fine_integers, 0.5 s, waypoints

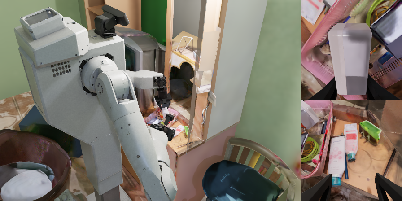R 380 -122 100, 73 31 -61, 34 -94 -8, 60. L 505 76 98, 9 -9 -99, -87 48 -12, 37. Camera -426 -1042 1155, 49 67 -56, 81 -59 0
37950,-12207,9961,-26063,-4042,-12564,5966,50471,7598,9796,-15798,26672,-1875,3737

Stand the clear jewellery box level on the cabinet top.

37816,-12381,9941,-26067,-4044,-12557,5962,50995,7677,11658,-15640,26629,-1897,2991
